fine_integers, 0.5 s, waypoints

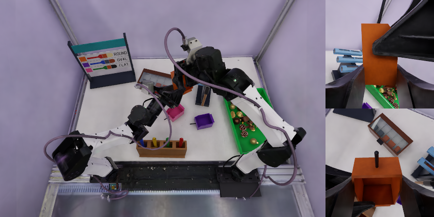R 314 -31 386, 71 50 -49, 52 -85 -11, 66. L 284 -18 350, 73 -58 36, -67 -53 51, 45. Camera -157 29 973, 48 2 -88, 0 -100 -3
31378,-3136,38560,-23671,-5865,-13239,6582,28418,-1825,35047,13808,-600,16286,4540

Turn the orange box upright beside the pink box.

31378,-3136,38560,-23618,-5903,-13228,2513,28420,-1827,35048,13780,-549,16325,6364
